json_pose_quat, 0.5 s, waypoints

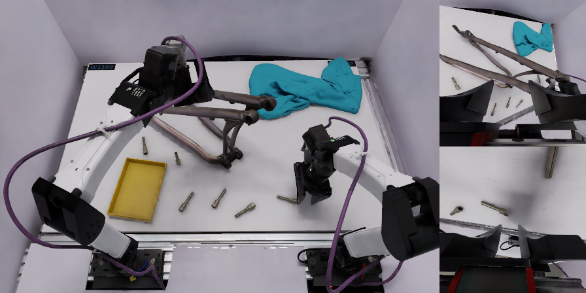R 170 -218 50, 1 15 -99, 1 -99 -15, 41. L 379 97 295, 73 -37 -58, -17 -91 38, 86. Camera -176 24 953, 51 1 -86, 0 -100 -2
{"right": {"position": [0.170, -0.218, 0.050], "rotation": [0.074, -0.997, -0.007, -0.007], "gripper": 0.041}, "left": {"position": [0.379, 0.097, 0.295], "rotation": [0.211, 0.888, 0.002, 0.409], "gripper": 0.086}}

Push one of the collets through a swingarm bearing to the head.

{"right": {"position": [0.173, -0.210, 0.047], "rotation": [0.077, -0.829, 0.553, 0.037], "gripper": 0.042}}
